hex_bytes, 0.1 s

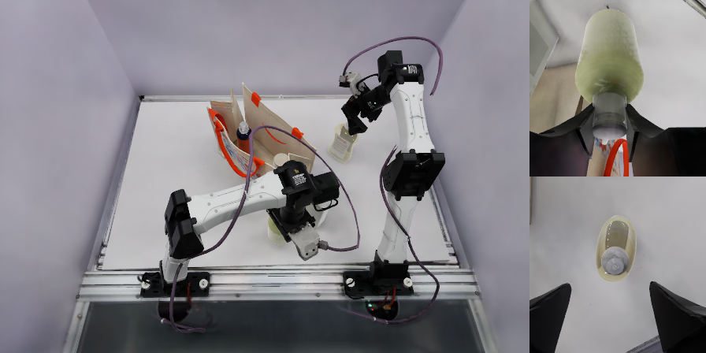R 298 753 633, -41 87 27, 57 1 82, 84. L 49 772 314, 0 100 -2, -85 -1 -52, 29. Camera 961, 0 87 50, 100 0 0

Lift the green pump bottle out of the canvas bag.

8008008008008008000517C184F7F68037FC69BFFF
